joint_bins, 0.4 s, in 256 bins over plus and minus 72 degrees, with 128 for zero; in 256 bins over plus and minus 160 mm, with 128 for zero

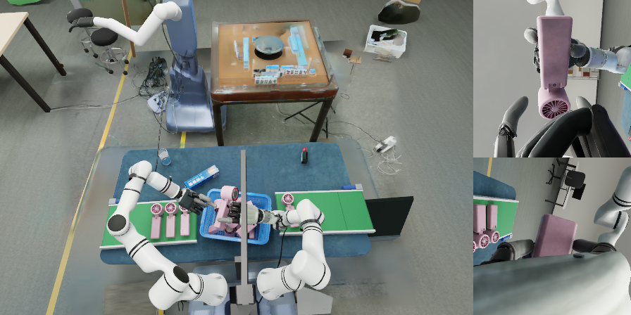R joints 63 -102 9 -65 -124 110 -10, 233 63 389, -4 98 -21, -29 19 94, 48, tips 0 91 128, -13 128 154, -14 79 84, -31 80 76, -48 86 70. L joints -54 -62 -62 -55 -142 97 119, 308 100 386, -11 -97 23, 2 -23 -97, 65, tips 18 80 135, 33 139 146, 27 79 92, 41 82 81, 57 89 63. Camera -125 12 1394, 54 -3 -84, -8 -100 -2

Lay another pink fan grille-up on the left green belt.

127 127 130 129 127 128 130 0 128 128 128 128 128 128 128 128 128 128 128 128 128 128 128 128 125 123 129 132 130 126 170 128 128 128 128 128 128 128 128 128 128 128 128 128 128 128
